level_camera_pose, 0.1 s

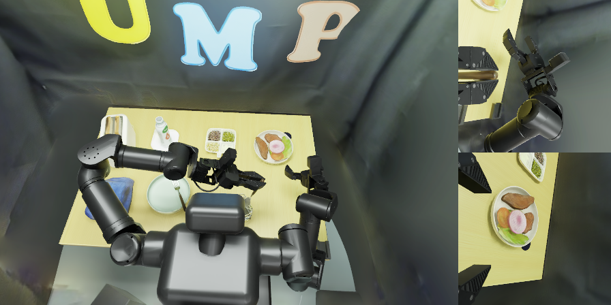R 335 1122 650, -17 57 81, 98 0 20, 108. L 138 969 476, 88 47 5, 13 -14 -98, 15. Camera 1266, 1 85 53, 100 -1 0
R584781412483557581598500520108 L534742369588547505513486402015

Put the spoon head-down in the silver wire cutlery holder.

L534744369588547505513487402000
